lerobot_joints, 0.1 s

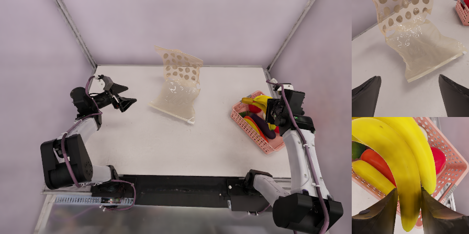R joints -11 59 54 -39 11 -10, 267 -397 185, 66 -33 -68, -20 -94 26, 28. L joints 15 80 38 43 69 -1, 361 242 216, 60 -80 -1, -80 -60 1, 80. Camera -121 16 838, 50 2 -87, 2 -100 -1
{"right_j1.pos": -10.8, "right_j2.pos": 58.7, "right_j3.pos": 54.1, "right_j4.pos": -39.3, "right_j5.pos": 11.0, "right_j6.pos": -9.8, "right_grip.pos": 33, "left_j1.pos": 14.9, "left_j2.pos": 80.2, "left_j3.pos": 37.8, "left_j4.pos": 42.5, "left_j5.pos": 68.5, "left_j6.pos": -0.9, "left_grip.pos": 92}

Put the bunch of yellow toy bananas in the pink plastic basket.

{"right_j1.pos": -18.7, "right_j2.pos": 58.0, "right_j3.pos": 48.3, "right_j4.pos": -29.8, "right_j5.pos": 4.1, "right_j6.pos": -16.2, "right_grip.pos": 0, "left_j1.pos": 14.9, "left_j2.pos": 80.2, "left_j3.pos": 37.8, "left_j4.pos": 42.5, "left_j5.pos": 68.5, "left_j6.pos": -0.9, "left_grip.pos": 92}
